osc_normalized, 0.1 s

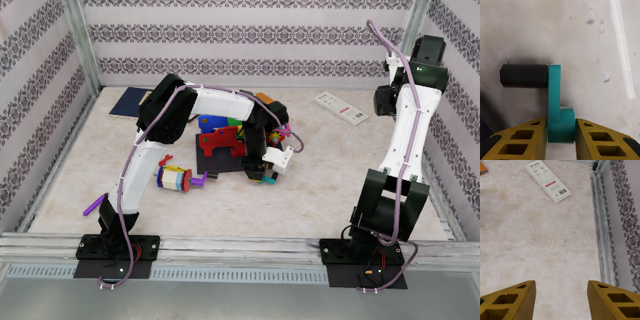R 223 -362 293, 71 -10 -70, 0 -99 15, 37. L 236 -54 29, -6 -13 -99, -94 33 2, 17. Camera -534 -14 820, 73 2 -69, 2 -100 0

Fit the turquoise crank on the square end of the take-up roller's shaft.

[-0.018, 0.035, -0.028, -0.062, 0.002, 0.090, 0.23, -0.022, 0.017, 0.049, -0.070, 0.025, -0.052, 1.00]
